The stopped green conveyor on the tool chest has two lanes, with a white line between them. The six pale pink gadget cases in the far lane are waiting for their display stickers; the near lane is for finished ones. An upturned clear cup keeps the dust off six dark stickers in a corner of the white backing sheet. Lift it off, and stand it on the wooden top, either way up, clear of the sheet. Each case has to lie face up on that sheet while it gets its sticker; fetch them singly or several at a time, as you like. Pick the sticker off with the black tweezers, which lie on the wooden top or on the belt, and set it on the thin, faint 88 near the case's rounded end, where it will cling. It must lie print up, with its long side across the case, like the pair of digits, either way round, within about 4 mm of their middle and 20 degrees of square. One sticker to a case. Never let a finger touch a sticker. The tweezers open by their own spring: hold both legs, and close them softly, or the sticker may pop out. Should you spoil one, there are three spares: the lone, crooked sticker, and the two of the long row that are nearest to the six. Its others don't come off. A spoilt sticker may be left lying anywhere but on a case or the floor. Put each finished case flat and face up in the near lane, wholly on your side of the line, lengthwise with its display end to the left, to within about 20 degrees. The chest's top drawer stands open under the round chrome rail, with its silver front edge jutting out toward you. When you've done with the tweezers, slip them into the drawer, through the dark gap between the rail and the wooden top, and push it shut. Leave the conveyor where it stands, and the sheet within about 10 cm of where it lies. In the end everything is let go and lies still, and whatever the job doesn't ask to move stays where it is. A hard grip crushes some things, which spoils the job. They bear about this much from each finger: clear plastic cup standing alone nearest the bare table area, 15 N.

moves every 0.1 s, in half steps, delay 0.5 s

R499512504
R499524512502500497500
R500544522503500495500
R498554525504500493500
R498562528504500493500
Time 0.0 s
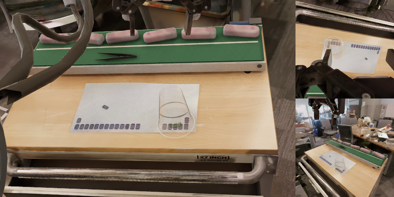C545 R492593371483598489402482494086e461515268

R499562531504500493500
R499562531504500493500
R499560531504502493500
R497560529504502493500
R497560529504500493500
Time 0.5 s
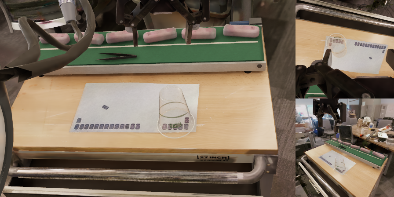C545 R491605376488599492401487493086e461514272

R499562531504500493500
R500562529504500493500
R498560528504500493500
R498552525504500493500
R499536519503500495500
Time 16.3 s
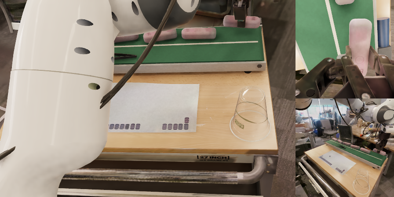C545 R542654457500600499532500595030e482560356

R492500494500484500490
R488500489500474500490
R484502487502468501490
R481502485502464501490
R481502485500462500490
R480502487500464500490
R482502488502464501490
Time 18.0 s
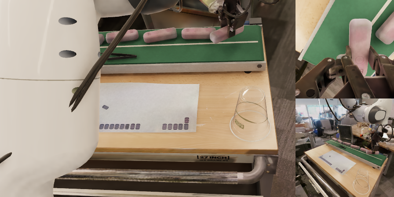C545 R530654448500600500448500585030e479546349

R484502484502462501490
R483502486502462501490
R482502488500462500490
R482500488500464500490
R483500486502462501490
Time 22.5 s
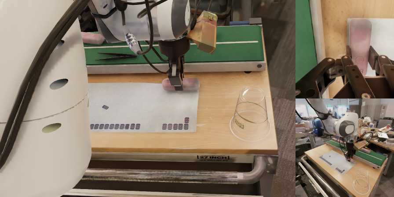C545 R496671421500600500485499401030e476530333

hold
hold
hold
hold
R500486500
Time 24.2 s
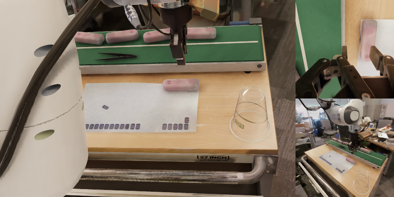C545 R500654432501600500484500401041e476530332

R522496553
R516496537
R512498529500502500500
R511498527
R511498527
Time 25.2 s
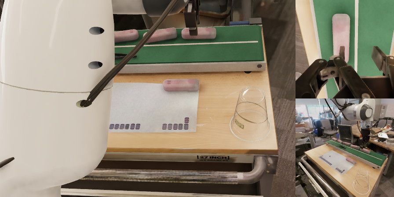C545 R510652456500600500481500402048e481545346

R506498513
R502500511
R501500506
hold
hold
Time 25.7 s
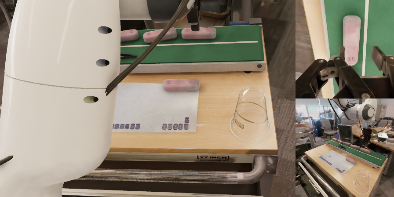C545 R512652460500600500481500402048e482549349

hold
hold
hold
hold
hold
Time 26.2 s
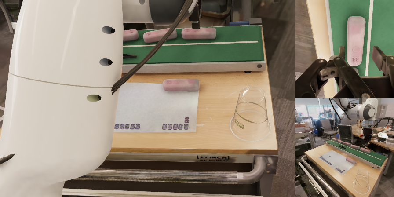C545 R512652461500600500482500402048e482551351

R500508500
R500516500499502502500
R500530500
R501536503
R501534503501502498493
R502530501501502498493
R502520501501500498495
R502514501
R502506501500500500460
R501504503500500500460
R501504503500500500460
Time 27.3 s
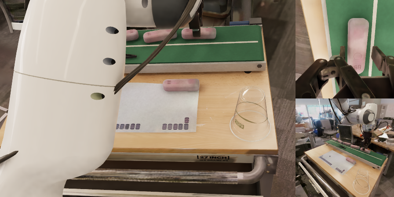C545 R512660460500600499480499402040e483553352

R499502502500500500467
R500502500500500500470
R500502500500500500470
R500502500500500500470
hold
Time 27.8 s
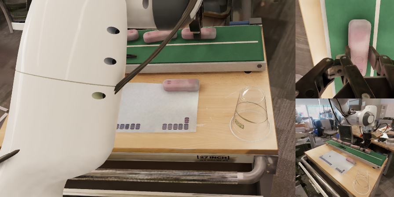C545 R512661461500600499480499402030e483553352

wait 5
R500486500
R500472500
R500456500
R499450497
R499470497
R498490499
hold
R500494500
R500492500
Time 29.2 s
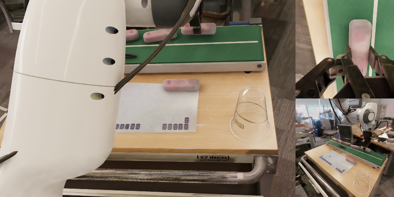C545 R512655461500600499480499402030e482552352

R500494500
R500494500
hold
hold
hold
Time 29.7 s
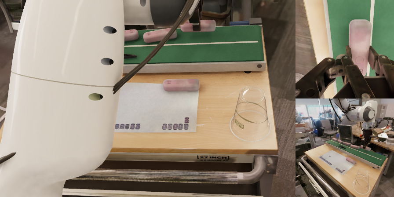C545 R512654461500600499480499402030e482551351

hold
hold
R493502488
R484502477
R473502461
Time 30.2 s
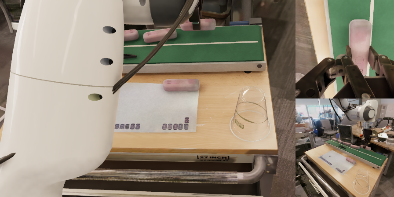C545 R512654461500600499480499402030e482550350

R466502453
R463504447503498499490
R463504447
R462504446
R462502446500498500490
R462504446
R463504447
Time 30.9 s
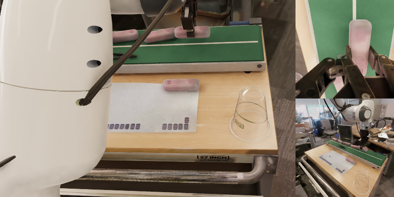C545 R505654451500600499481499402030e479542345

R462504448503498499490
R461502447
R462502446
R462502446500498500490
R462504448
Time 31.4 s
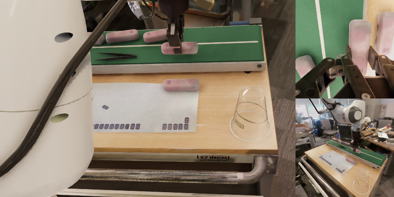C545 R496655436500600499482499402030e475532335

R462504448
R464506450
R466508451501498498490
R474524466
R484536477
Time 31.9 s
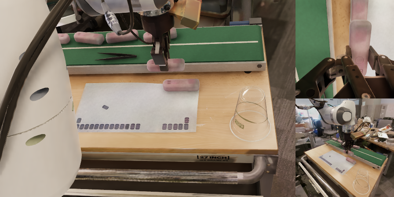C545 R486656422500600499485499401030e470525326

R494528491
R497524501
R499524504
R501532503
R502528504
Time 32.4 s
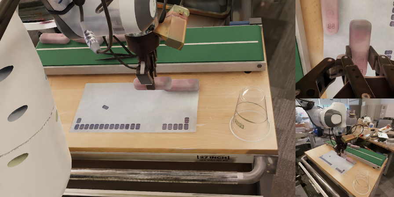C545 R478661411500600499485499401030e467522321

R501514506
R499510504
R498514503
R501518503
R501518503
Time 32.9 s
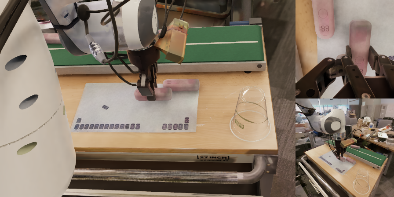C545 R478667411500600499485499401030e469523325

R499512504
R499506504500500500514
R499502504500500500511
R501502503500500500511
R499502502500498500506
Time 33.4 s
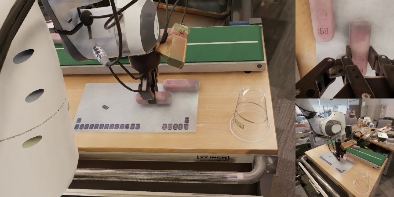C545 R478671411500600499485499401030e469525327

hold
hold
hold
hold
hold
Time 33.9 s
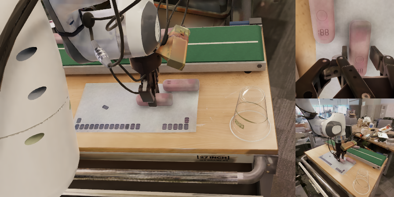C545 R478671411500600499486499401041e469525327

R500486500
R502472501
R501452506
R501444510500498500500
R502444523499496502500
R504448529499494502500
R507458540499492502500
R504466544500492500500
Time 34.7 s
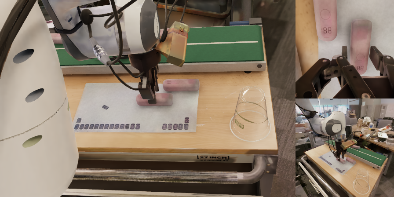C545 R479666412500600500486500401041e469524326

R503484553499494502500
R504492558499494502500
R507498562499492502505
R508496560498492499505
R508496560498492499505
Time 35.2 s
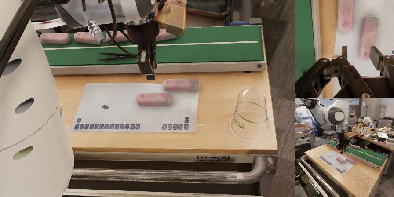C545 R479654421500600500492500400041e468523324

R508496563500492500500
R508496563500494500500
R509496562498494499500
R505496561498492499500
R507496555499492502500
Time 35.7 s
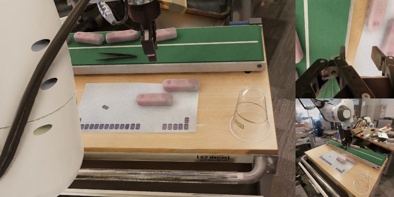C545 R481653437500600500498500400046e471529333

R507498536
R504496529498498499505
R501496527500496500505
R501496527
R506500521
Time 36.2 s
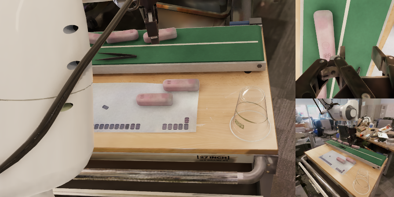C545 R483652453500600500505500400046e473538343

R503498514498498499500
R501496513
R501496513500496500500
R504498515
R503500514
